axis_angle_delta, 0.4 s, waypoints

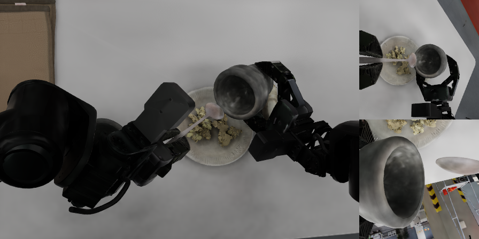R 569 -259 78, 83 43 -36, 47 -18 86, 89. L 401 -94 178, 42 -50 -76, -76 -65 0, 9. Camera 148 4 915, 36 -13 -92, -5 -99 12

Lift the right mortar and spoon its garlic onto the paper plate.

right position: -0.7 -0.3 0.1; rotation: 0.85 0.20 -0.49 3.8; gripper: 4.7
left position: 1.4 0.9 -2.4; rotation: -0.19 -0.43 0.88 11.1; gripper: 0.0
